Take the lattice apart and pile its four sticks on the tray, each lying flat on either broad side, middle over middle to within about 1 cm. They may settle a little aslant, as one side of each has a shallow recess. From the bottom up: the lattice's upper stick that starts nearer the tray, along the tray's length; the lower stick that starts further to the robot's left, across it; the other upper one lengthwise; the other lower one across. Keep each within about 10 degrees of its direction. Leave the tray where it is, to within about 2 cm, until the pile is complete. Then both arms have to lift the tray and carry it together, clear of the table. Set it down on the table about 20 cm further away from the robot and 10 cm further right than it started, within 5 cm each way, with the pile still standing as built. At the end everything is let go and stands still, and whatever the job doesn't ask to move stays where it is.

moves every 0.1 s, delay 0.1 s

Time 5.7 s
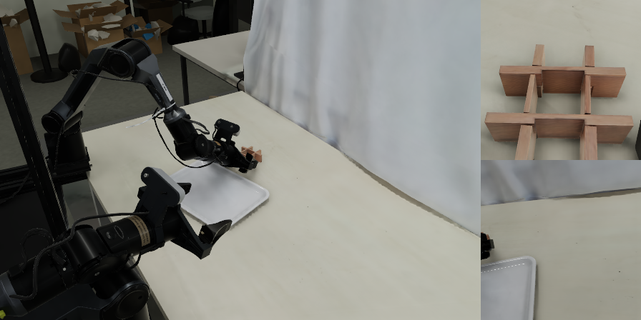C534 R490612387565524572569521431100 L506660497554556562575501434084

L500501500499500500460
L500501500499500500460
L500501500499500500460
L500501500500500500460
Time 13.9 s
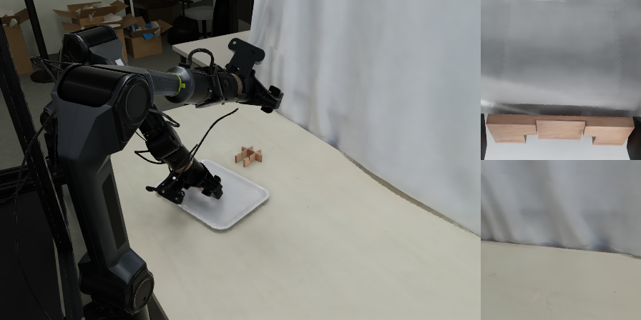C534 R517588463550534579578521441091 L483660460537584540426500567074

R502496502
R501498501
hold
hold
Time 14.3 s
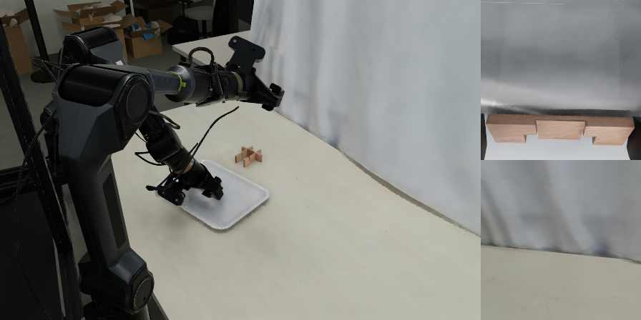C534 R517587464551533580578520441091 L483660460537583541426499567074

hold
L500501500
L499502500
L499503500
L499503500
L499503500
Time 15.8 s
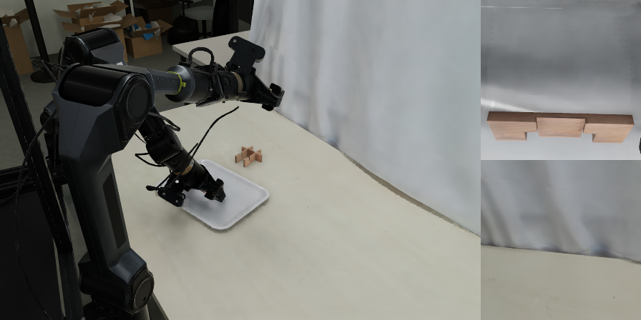C534 R517587464551533580578520441091 L483661460537583542426499567088

hold
L500497500
L500494500
L500488501
L500482501
L501480501497498496500
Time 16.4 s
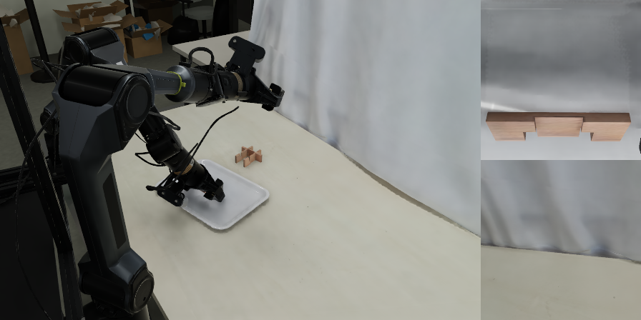C534 R517587464551533580578520441091 L483660460536583542427497568088

L502481501493498493500
L502482504487495490500
L502484507483494488500
L504484511480492487500
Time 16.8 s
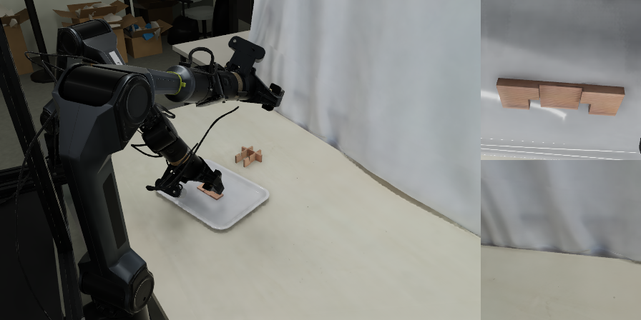C534 R517587464551533580578520441091 L482655460540584537425507566088

L505484513479491487500
L505485516479490488500
L505486518479489488500
L505488520479488489500
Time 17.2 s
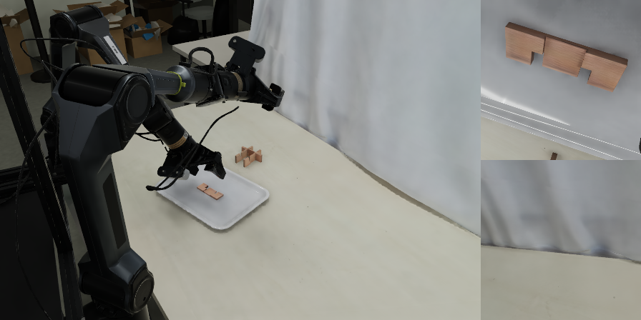C534 R517587464551533580578520441091 L483651466547585524420529553088

L505488522479487490500
L505489524479486491500
L505489525480486491500
L505490526480485491500
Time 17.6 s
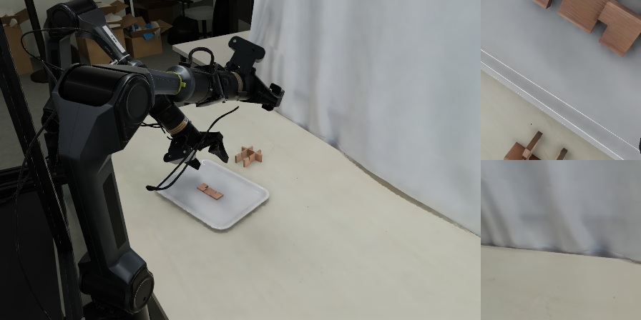C534 R517587464551533580578520441091 L485648474552584515417546532088

L505491527480485491500
L505491528480485492500
L505492528480485492500
L505492528480485492500
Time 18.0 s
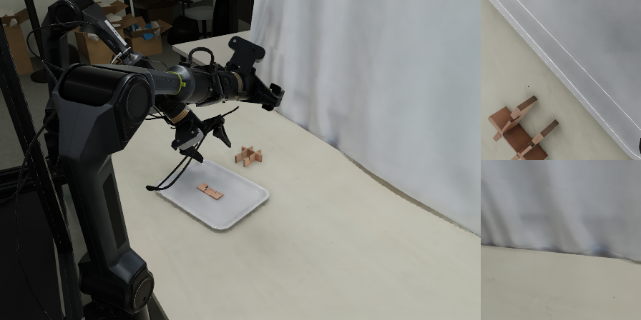C534 R517587464551533580578520441091 L486646485557582508418557507088

L504492529479485492500
L504492530479484492500
L504492530478484493500
R498504509498500499500 L505493529478485493500
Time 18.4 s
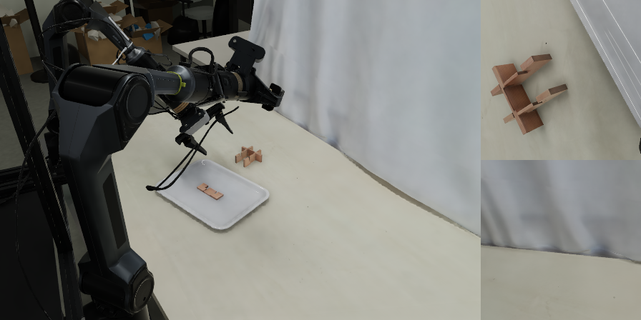C534 R517587464551533580578520441091 L488645496562578503424561480088

R497509518498501499500 L505495529478486494500
R495517528496501499500 L506495526480488494500
R494523532496501500500 L507494523482490494500
R493525533495500499500 L506494519484492494500
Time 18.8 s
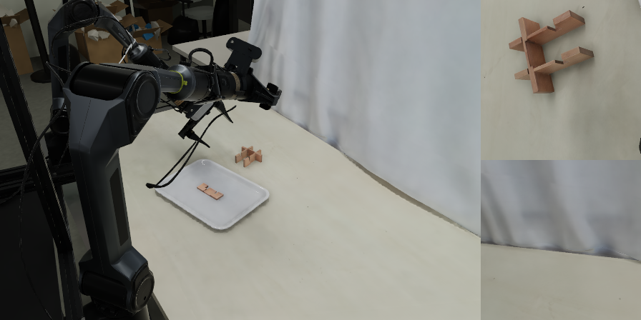C534 R516590470552534579578518441091 L488644506566575498432559456088

R494527532496500500500 L506495518484493494500
R494529532495500500500 L506495518484493494500
R495529530496500500500 L506494518484493494500
R495531528495500500500 L506494518483493495500
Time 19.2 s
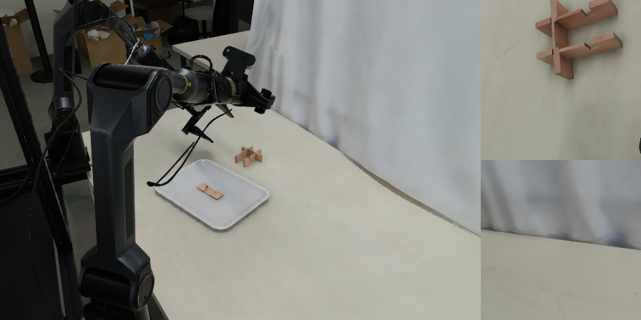C534 R514600482552538577579515440091 L490644513570571493440554441088

R495533527495500500500 L506494517483494495500
R495533526495501500500 L505494516483495495500
R495535523495501501500 L505494515482495495500
R496537521495501501500 L504494514482496495500
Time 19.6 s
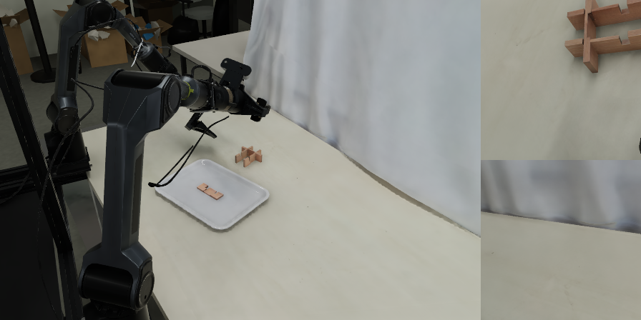C534 R512611491552542575579511439091 L491644520573567488447545428088

R496537520495501501500 L504494513482496495500
R497539517494501500500 L504495511482498495500
R497540515494501500500 L503495510481499495500
R497540513494501500500 L503494509481499495500
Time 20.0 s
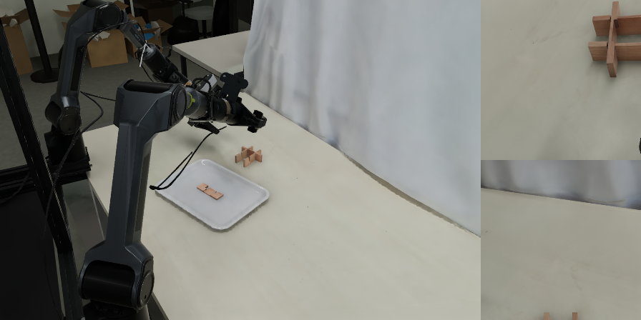C534 R511624497552547571578508438091 L492644525577561480452533419088

R498539511494501501500 L502494506482500496500
R499536508495501501500 L502493504484501497500
R499531505495501501500 L501493502486501497500
R499525504496502500500 L501494501488502498500
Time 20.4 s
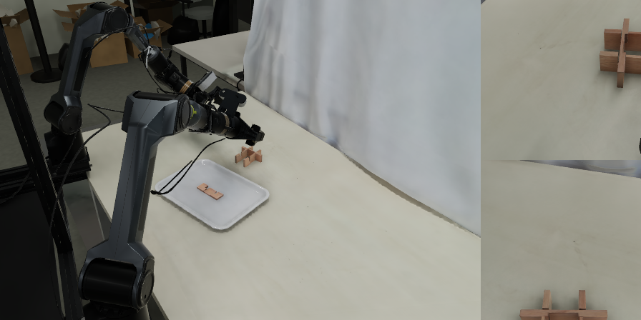C534 R510638500552552568578504437091 L492644528579555472455520413088

R499519503497501500500 L501494500489502498500
R499515502 L500494499491502498500
R500512501498501500500 L500494498492501498500
R500509501 L500495498493501498500
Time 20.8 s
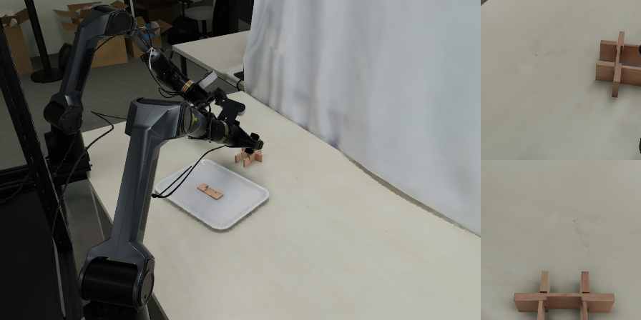C534 R510645501553554565577501436091 L493644528579551466454513412088

R500508501 L500495498494501499500
R500508501499500501500 L500494499494501499500
R500508501498500501500 L500494499494502499500
R500507501 L500494499495502498500
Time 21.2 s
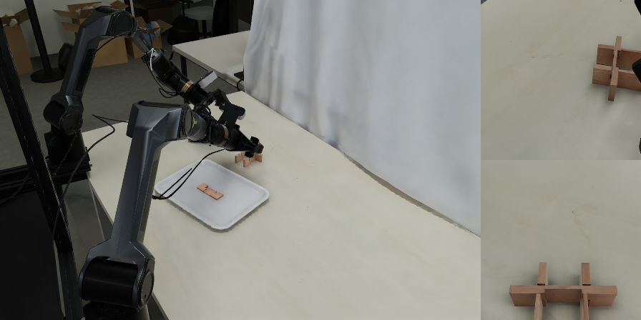C534 R510648501554555564576500435091 L493644528579550464454509412088

R500505500 L500495498496501498500
R500503500 L499495498497501498500
R500501500 L499495498497501499500
L500494498
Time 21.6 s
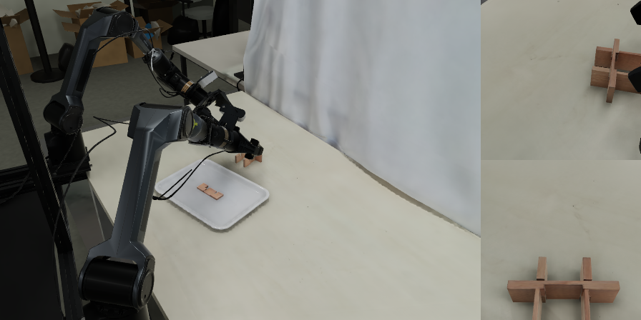C534 R510650501554556563576500435091 L493644528579548462453507412088

L500495499
L500497500
hold
hold
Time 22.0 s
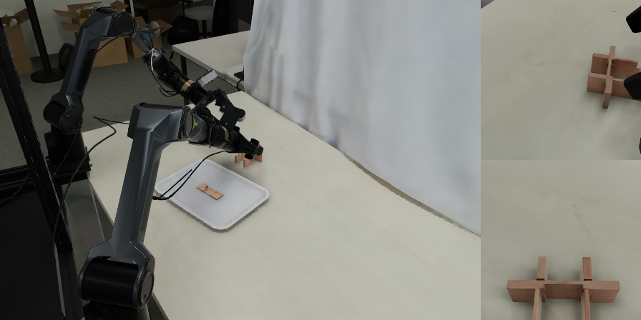C534 R510650501554556563576500435091 L493643528579547460453506412088

hold
hold
R502505503
R505511506
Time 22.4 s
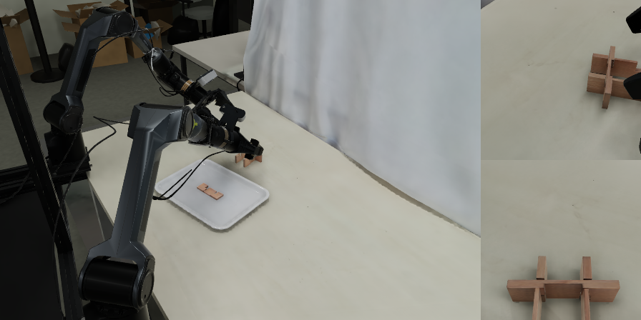C534 R510650502554556563576500435091 L493642528579547460453505412088

R506516508500501500500
R508519507
R508518504
R508516502
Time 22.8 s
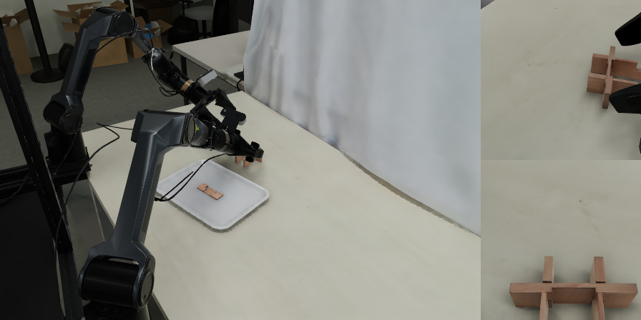C534 R511655504554556563576500435091 L493642528579547460453505412088

R507513500
R505511500
R504506500
R503503500
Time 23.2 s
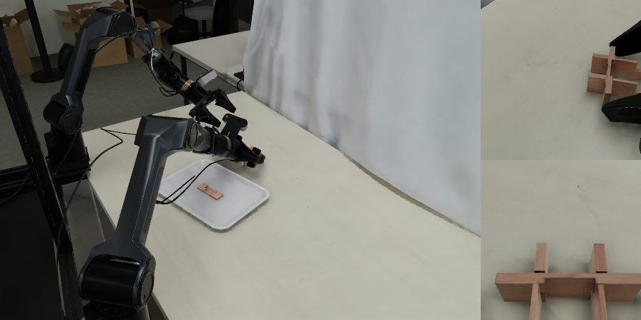C534 R512659504554556563576499435091 L493642528579547460453505412088

R503500500501500500492
R503499500501500500492
R504500500
R503500500
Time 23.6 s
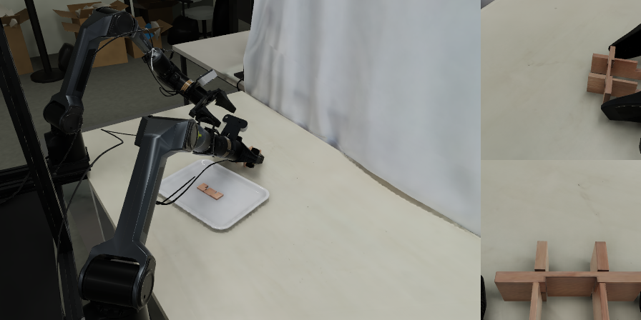C534 R512659505554556563576499435083 L493642528579547460453505412088

R503500499
hold
R500501500500500500460
R499501500500500500460
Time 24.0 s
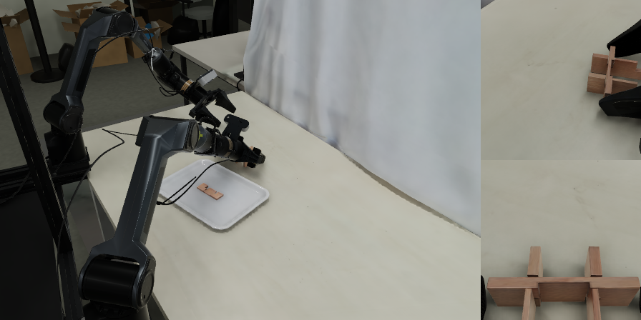C534 R513659504554555563576500435079 L493642528579547460453505412088

R499501500500500500460
R499501500500500500460
R499501500499500500460
R499499500
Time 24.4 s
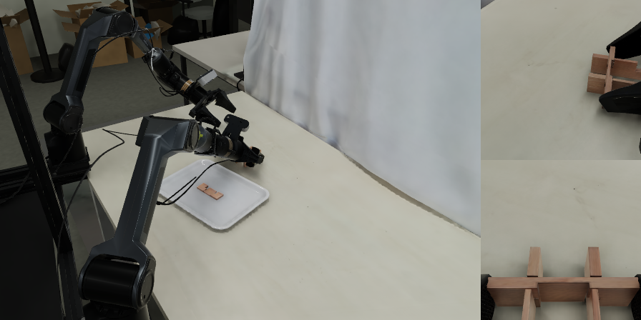C534 R513659505554555563576500435074 L493642528579547460453505412088

R499497500
R499493500
R499489500
R499483500
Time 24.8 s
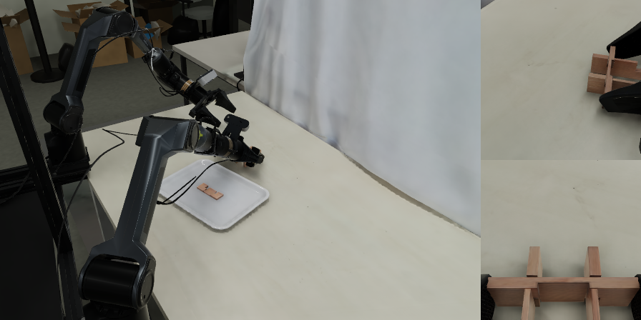C534 R513659504554556563576499435074 L493642528579547460453505412088

R499478500
R499471500
R499467500
R499476499
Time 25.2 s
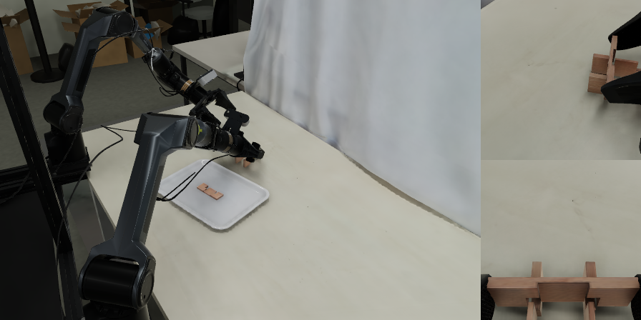C534 R513654505554556562576499435074 L493642528579547460453505412088

R499485499
R499492499
R500495498
R500494499
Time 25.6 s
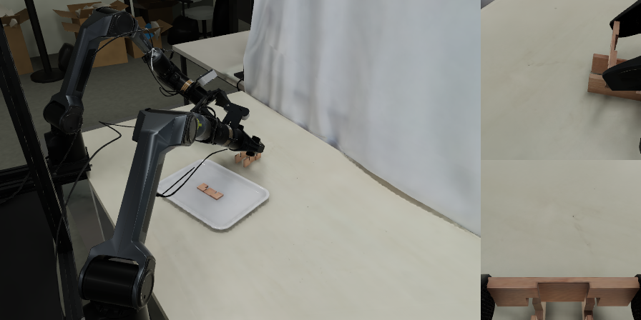C534 R513650505554556563576500435074 L493642528579547460453505412088

R500494499
R500495499
R500496499
R500498499
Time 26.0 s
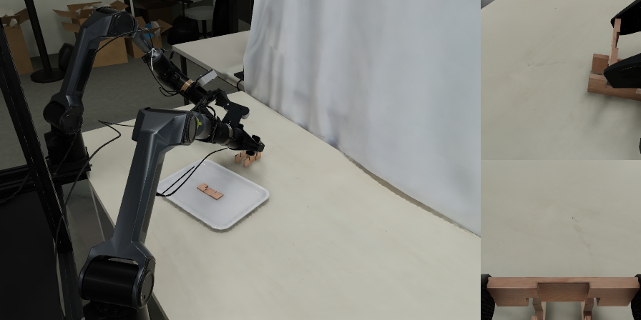C534 R513649505554556563576500435074 L493642528579547460453505412088

hold
hold
hold
R500496499499497497490 L501500498
R499493498498494495490 L502500497
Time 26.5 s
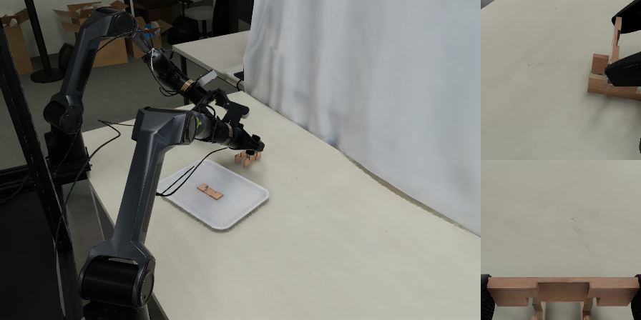C534 R513649504554556563576499435074 L493642528579547460453505412088

R497489493495489491490 L502500494
R495486488492485488490 L503500492500501500500
R492487481490482487490 L505500488501502500500
R490489475488481487490 L507501485500503500500
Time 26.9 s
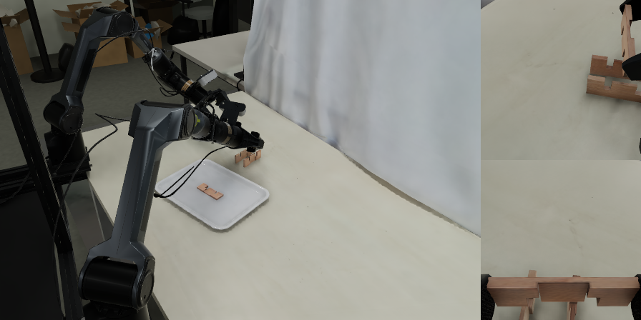C534 R511646501553555565582488444074 L493642527579547460452505412088

R487492469487480487490 L508501482500504500500
R485495465486480488490 L509501481500504500500
R484497462486480489490 L510502479500504500500
R484498461487481491490 L511503478501504499500
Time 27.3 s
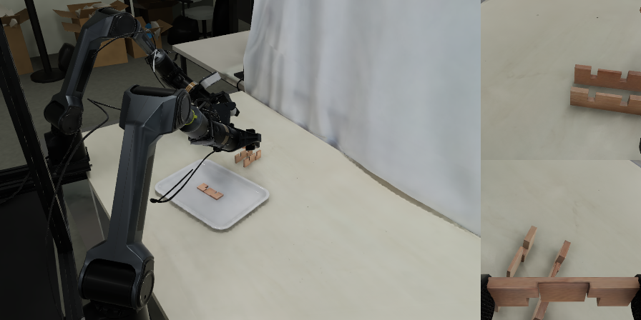C534 R507643490546558567589470466074 L495642521577547456448505415088

R488500471490486493490 L509503484501503500500
R488501470491487494490 L508506485501503500500
R487502467490486494490 L508507484500503501500
R488503469491488495490 L508507486
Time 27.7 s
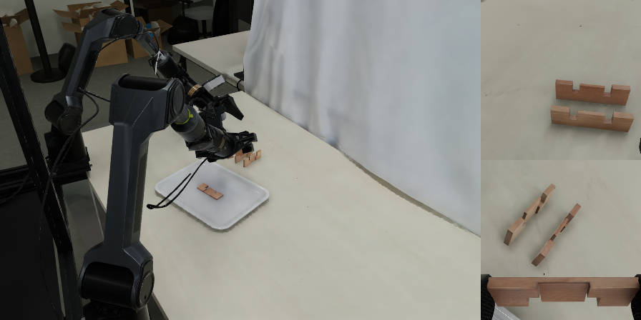C534 R502642479539563567590459485074 L498643515575546452443505418088

R487503468490487495490 L509507486501503500500
R486504465490486495490 L510509485501503500500
R488504469491488495490 L509508488
R488505467490486494490 L508510488500502501500
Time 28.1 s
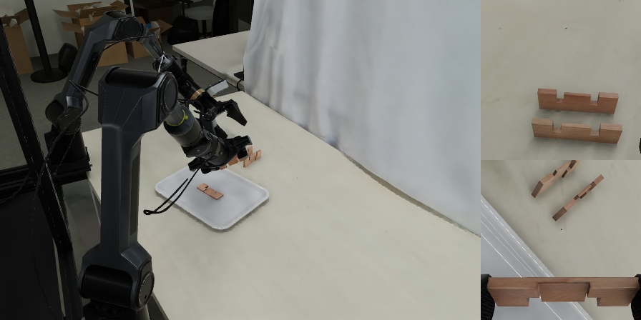C534 R497642467533568566587452506074 L500645510572546448440504420088

R487505467490485494490 L508511489500502501500
R489505471491487495490 L507510492
R490505474491487495490 L506509493500501501500
R492505478492489495490 L505509495
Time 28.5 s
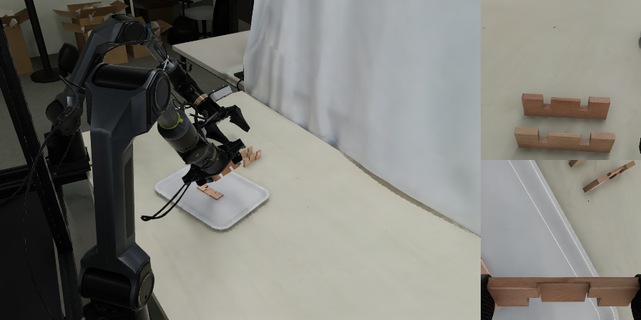C534 R493642458528571564583448521074 L502647507570546446438503422088

R493504479493489495490 L504509497
R494504482493490496490 L504508497501500501500
R495504485494491496490 L503507498
R496504488494492496490 L503506499
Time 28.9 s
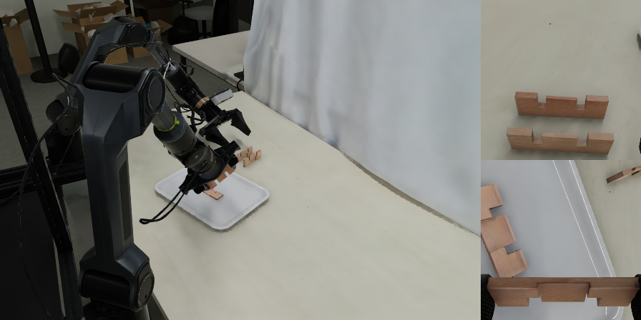C534 R490642452525574562577446534074 L502649506569546445437502422088

R497505489494491496490 L502507499500500501500
R497505489494491495490 L503507499
R498504490495492496490 L503506499
R498504492495491496490 L502506499
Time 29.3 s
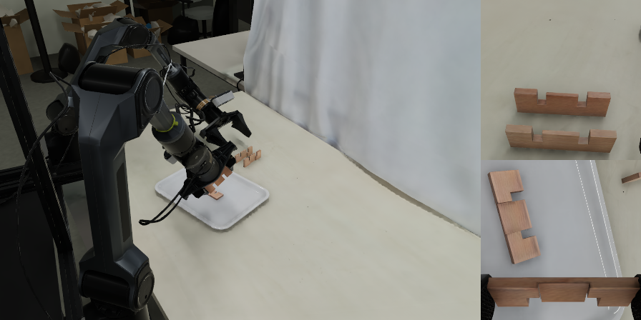C534 R489643449523576561571444543074 L503651505569547445437502423088

R499504494495491495490 L502506499501500501500
R499504495496493497490 L502505499
R500503496497496498490 L502504499
R501503497 L501503499
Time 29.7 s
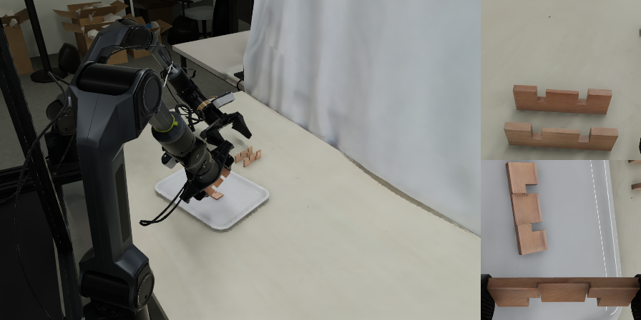C534 R488643448521577560564442551074 L503652505569547444437501423088

R501503497 L501503499
R501503497 L501503499
R501503498 L501503499
R501503498 L501503499
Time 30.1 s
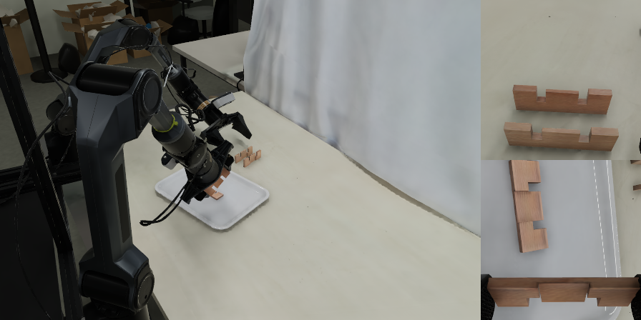C534 R489643447521577560563442553074 L503652505569547444437501423088

R500502499
hold
hold
hold
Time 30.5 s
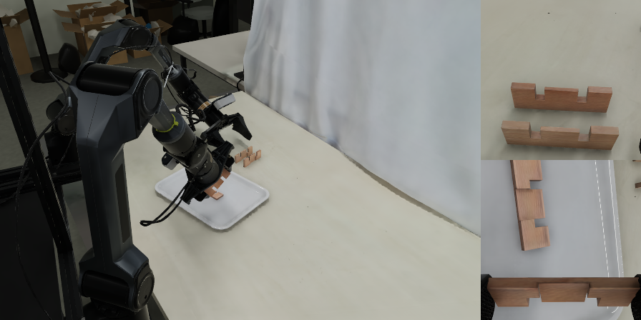C534 R489643447521578559563443553074 L503653505568548445437501423088

hold
L504505496499499500500
L509512493
L510516492
L509516493
L506513497
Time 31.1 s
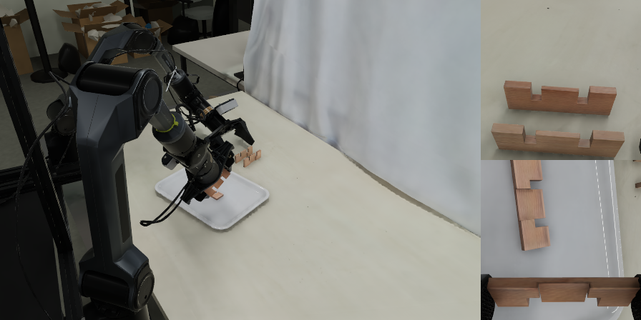C534 R489643447521578559563443553074 L505657503568548445437500422088

L503510500
L502505501
L501502501
L501500501500499499494
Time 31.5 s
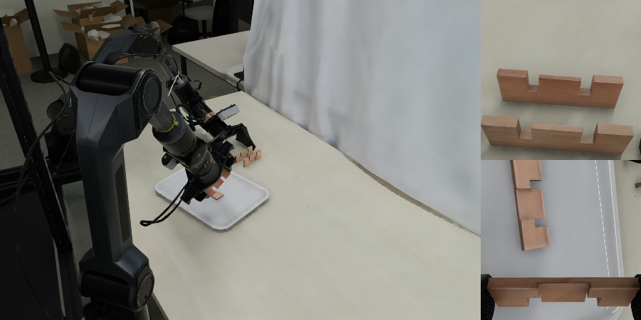C534 R489643447521578559563443553074 L506660502568548445437500422088

L501499501500499500494
hold
hold
hold
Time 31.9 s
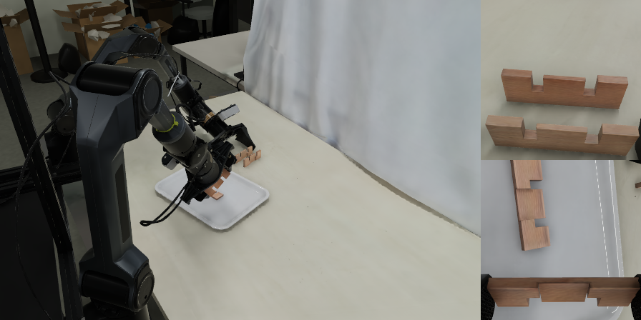C534 R489643447521578559563443553074 L506660502569548446438501422083

hold
L500499500500500500460
L500499500500500500460
L500499500500500500460
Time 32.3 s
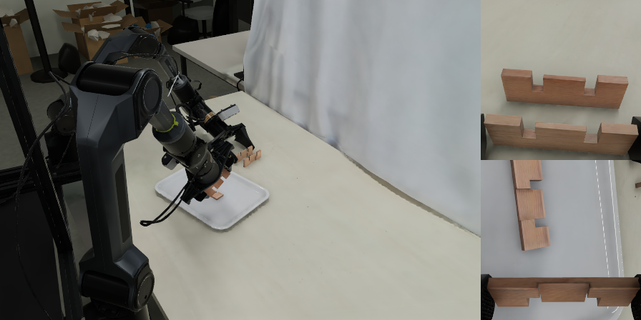C534 R489643447521578559563443553074 L506660502569548446438501422074

L500499500500500500460
L500499500500500500460
L499496500
L499492500
L499485500
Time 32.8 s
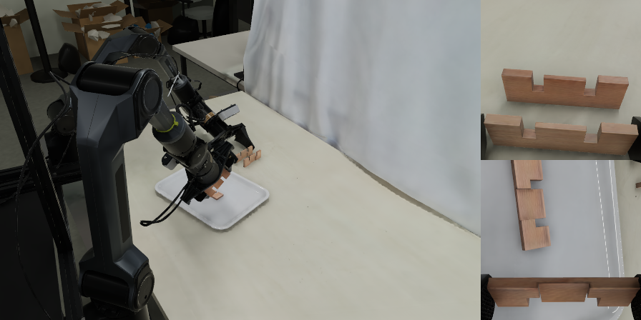C534 R489643447521578559563443553074 L506660502569548446438500421074

L499481499
L498476499
L497473498
L497481498
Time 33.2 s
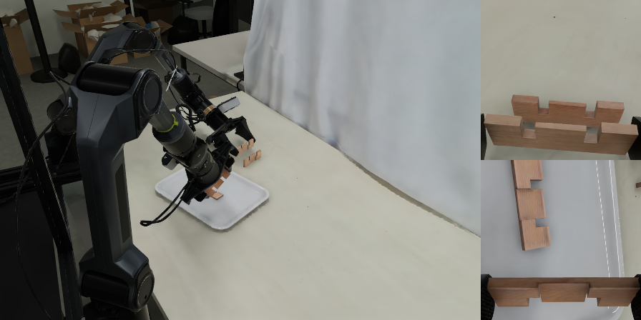C534 R489643447521578559563443553074 L507653503570547446438501421074

L497491498
L497499498
L497501499
L498501499
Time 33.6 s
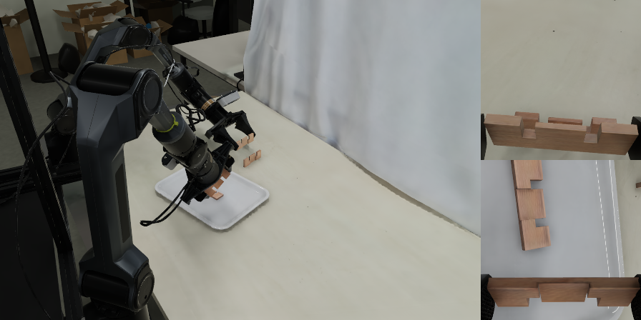C534 R489643447521578559563443553074 L507650503570547446438501421074

L498501499
hold
hold
hold
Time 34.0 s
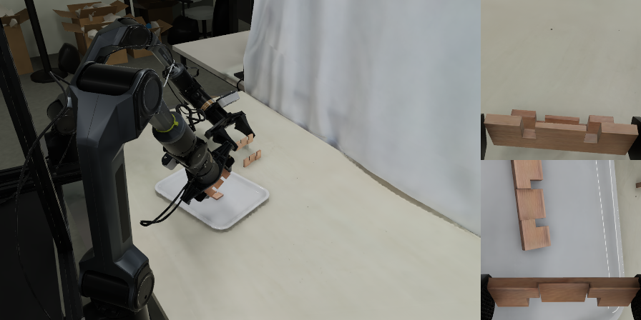C534 R489643447521578559563443553074 L506650502569548446438500421074

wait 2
L500499500499497501490
L500499500497493502490
L500498500494486505490
L502497500491481506490
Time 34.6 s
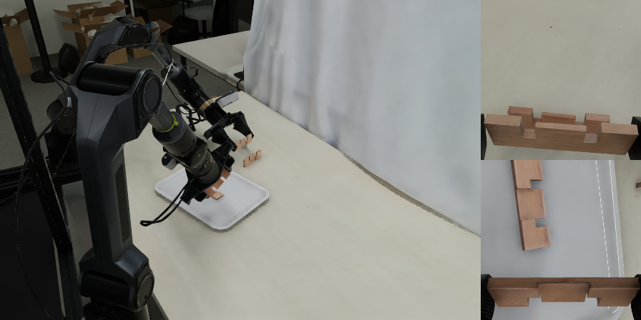C534 R489643447521578559563443553074 L505650502571549448442497418074

L502496499490478507490
L501496498490477508490
L500496497490477508490
L499496496489477508490
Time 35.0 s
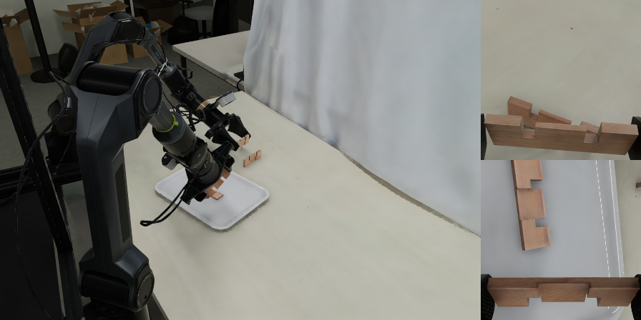C534 R489643447521578559563443553074 L505649501576551459461486409074

L497496494489476508490
L496496492489476509490
L495496490489477509490
L494496489488477509490
